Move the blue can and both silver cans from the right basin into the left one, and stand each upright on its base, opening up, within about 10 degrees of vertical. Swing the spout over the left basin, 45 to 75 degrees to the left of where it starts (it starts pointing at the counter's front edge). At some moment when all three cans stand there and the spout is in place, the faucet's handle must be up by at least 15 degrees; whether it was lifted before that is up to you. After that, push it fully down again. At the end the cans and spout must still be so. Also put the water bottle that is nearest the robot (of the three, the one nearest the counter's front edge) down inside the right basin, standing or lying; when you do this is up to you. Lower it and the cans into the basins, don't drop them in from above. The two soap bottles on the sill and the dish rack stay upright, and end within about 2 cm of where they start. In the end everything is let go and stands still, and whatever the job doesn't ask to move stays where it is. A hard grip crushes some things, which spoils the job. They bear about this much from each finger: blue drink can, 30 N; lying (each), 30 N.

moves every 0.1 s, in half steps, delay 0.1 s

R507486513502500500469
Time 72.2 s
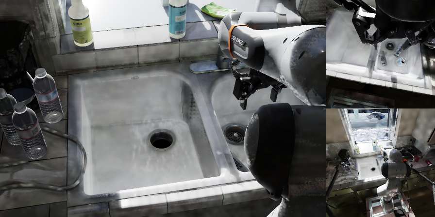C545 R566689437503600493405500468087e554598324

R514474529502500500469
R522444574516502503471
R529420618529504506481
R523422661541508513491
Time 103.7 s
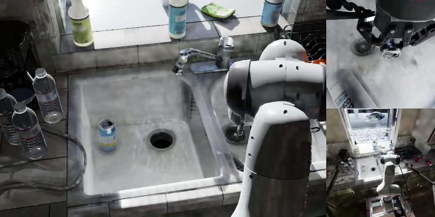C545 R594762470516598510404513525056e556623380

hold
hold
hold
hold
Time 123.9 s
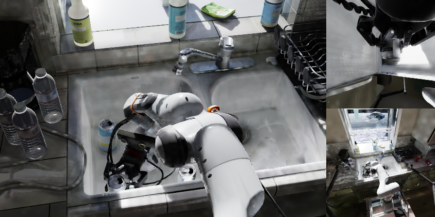C545 R463752406470486406405500530056e522682399

R481512520500510504500
R481506520500510504500
R483504519500510504500
R483504517500510504500
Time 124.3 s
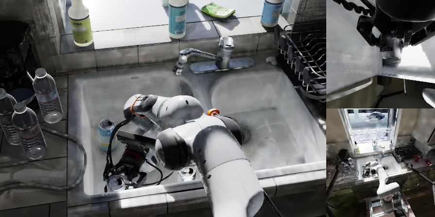C545 R462754406470486406405500530056e522684399

R483504515500510504500
R485504515500510504500
R485504513500510502500
R489504511500508500500
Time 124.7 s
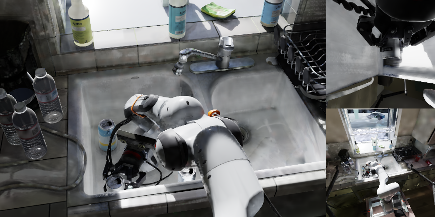C545 R461754407469486406405499532056e523685399

R492504507
R494502502
R496502498
R498502498
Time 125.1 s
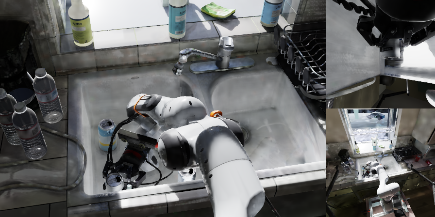C545 R461754409466485407406499535056e524686399

hold
hold
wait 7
R500500500500500500524
R502498502500500500524
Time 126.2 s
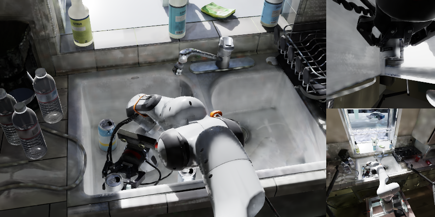C545 R460754409465486407406499535057e524686399

R502498502500500500522
R504494502498500502513
R506480502
R506466502
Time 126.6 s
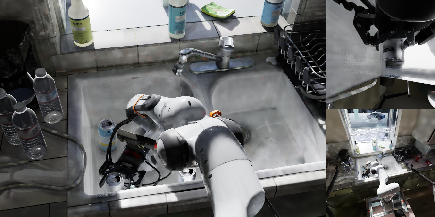C545 R460755409465487407406499535080e523686399

R508440503502496498500
R510414505504494496500
R517400511517486483500
R525398516530478470500
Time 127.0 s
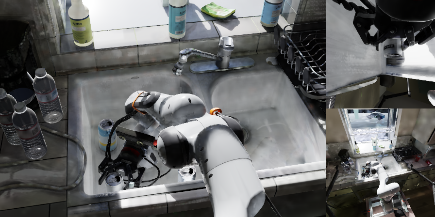C545 R459751410466489407406500535081e523682399

R536410523545470460500
R541420531554468454500
R545416537557470457500
R549408540555474462500
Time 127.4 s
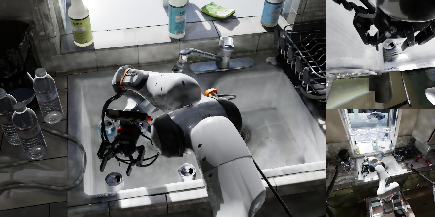C545 R462741416479516404403511523081e519666397

R549390542552482468500
R550376544548488474500
R542358543543494481482
R535348539541498487481
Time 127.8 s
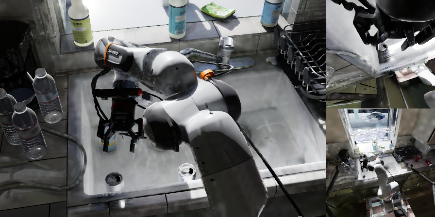C545 R466726425494546411404521518079e516649390

R519342535537506491484
R505340532536510495494
R476340524532516497500
R454342522530520502500
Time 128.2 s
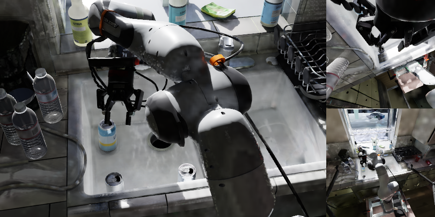C545 R466703433493564424405519525062e518635384

R413354513526526504500
R382366507521532508500
R355388495515534511500
R341406491511536511500
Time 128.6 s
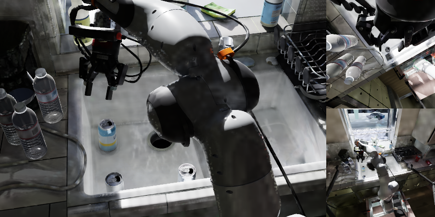C545 R451680437481575437409511541062e518627377

R332428481507536511500
R328442476505536510500
R353464472503530508500
R379480469498526506500
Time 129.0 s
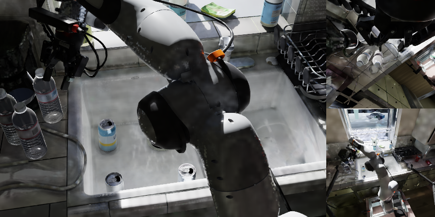C545 R424669435465578448418501557062e514626373

R424496474496516504500
R458506477494508502500
R487510485494504500500
R501506492494502500500
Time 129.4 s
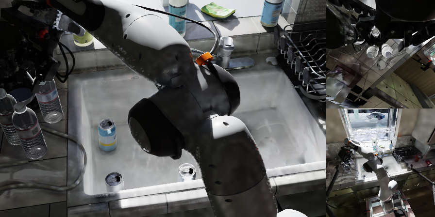C545 R410668431459578453423499564062e510626370

R506502494494502500500
R508500493494500500500
R507500491494500500500
R507500491492500501500
R507500491494500500500
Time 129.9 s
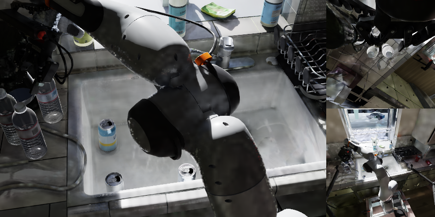C545 R409669431459578453423499564062e510626370

R508498493
R508498493
R508496493
R506496494
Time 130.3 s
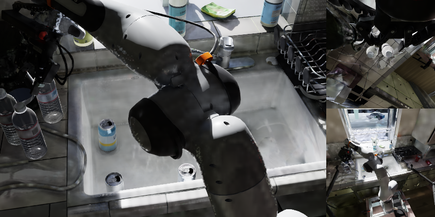C545 R409670431458577452424500565062e510626371

R506494494
R506494496
R504496498
hold
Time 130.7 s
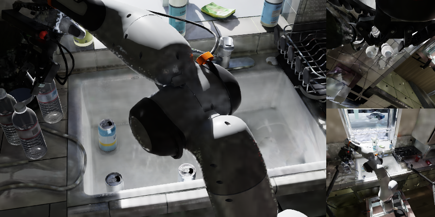C545 R410669430459577451423500564062e511625370

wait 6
R496508494
R491514489
R482530477
R472542470
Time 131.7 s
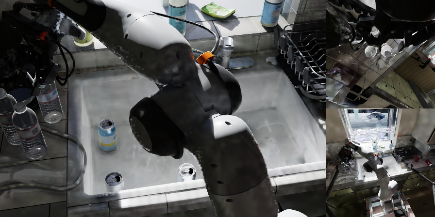C545 R410670429459576450423501564062e511625370

R463550465
R463556463
R470548470
R478538478504500504500
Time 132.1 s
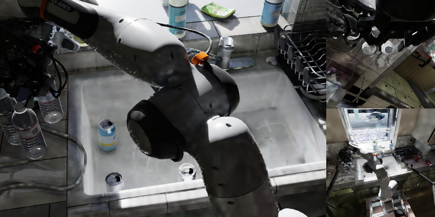C545 R405677424460576449423503564062e510624368

R487522491506500506500
R494510500506500506500
R496504504506500506460
R494500504506500506460
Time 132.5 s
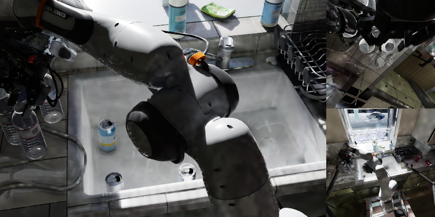C545 R404681421460576449424504565060e509623366

R494502504506498506461
R492502507506498506471
R494502504504498504481
R494502502504500502490
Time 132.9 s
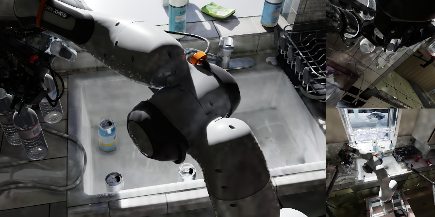C545 R404680422459576450424501565030e510622366

R496502500502500502491
R498502500502500500491
hold
hold
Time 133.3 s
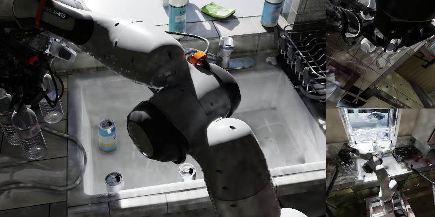C545 R403680422458577451424500564030e510622365

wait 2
R504480500
R506458498
R510436495
R511420493
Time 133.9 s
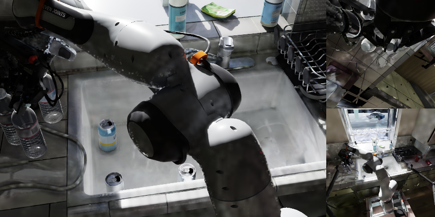C545 R403679422458577452424499565030e510621365

R511436493
R508458495
R506480498496500496490
R504492498494500494490
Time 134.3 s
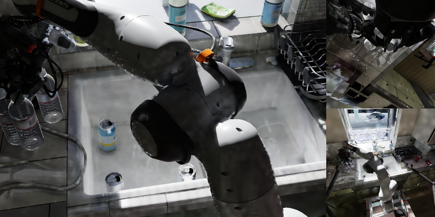C545 R404670421457577453423497564030e512619363

R504494498494500494490
R504494498494500494490
R502496502
R498498506
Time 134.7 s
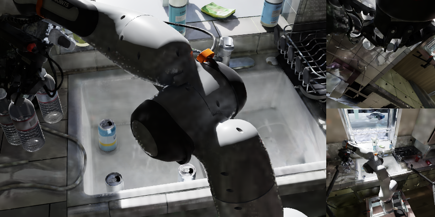C545 R405670420458577451423499564030e512619364

R496500506
R494502504
R496502502
hold
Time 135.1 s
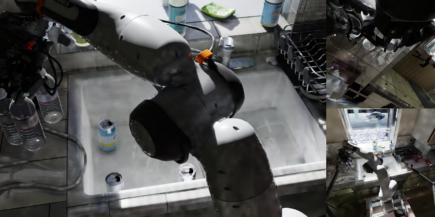C545 R405670421459576450423500564030e511620365

hold
hold
hold
hold
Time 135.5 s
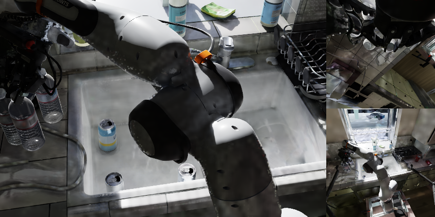C545 R404670421459576450423500564030e511621365

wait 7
R520492498
R538486497
R584472497
R626460498
R664454497
R688452495
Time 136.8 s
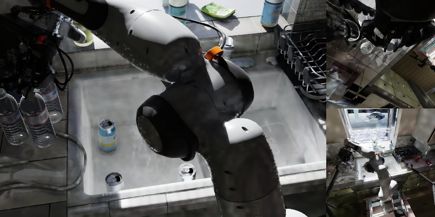C545 R415666423460577450424502565030e516617363

R698460494498496496490
R698470490495496492490
R694480493493494489490
R688488497493492487490
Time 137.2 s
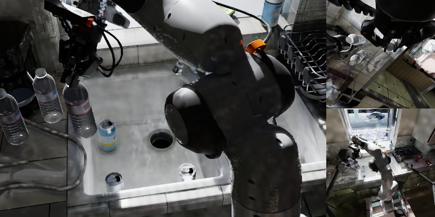C545 R444659424463578449424507565030e528609358

R685494503491490485490
R681498508491490485490
R679502512491490487490
R680504516491488489490
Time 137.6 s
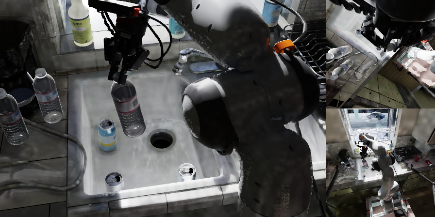C545 R474657425473578444424519562030e535606356

R678506520491488491490
R676508524491486493490
R675516528494486494490
R673524532494484496490
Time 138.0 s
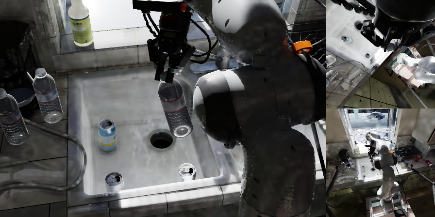C545 R503658427482577439423528558030e540606358

R669536537494484498490
R668544539492482503490
R662560541494480506490
R658572544495480510490
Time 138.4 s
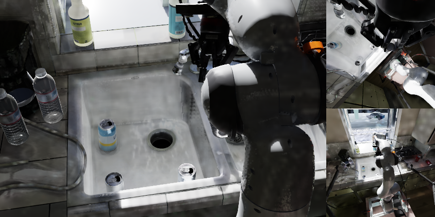C545 R531663431487576436421532553030e544608362

R644592543497478516490
R632610546502478522490
R610636547506478528490
R594656545509478531490
